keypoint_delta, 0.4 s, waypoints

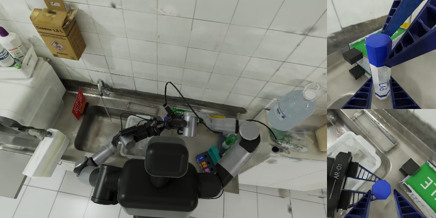R 36 1101 501, -41 78 47, 77 2 64, 39. L 29 1161 504, 85 26 46, 48 0 -88, 28. Camera 1239, 1 88 47, 100 -1 0

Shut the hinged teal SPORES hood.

R564462482527525461495521461 L500500500493500512506500488
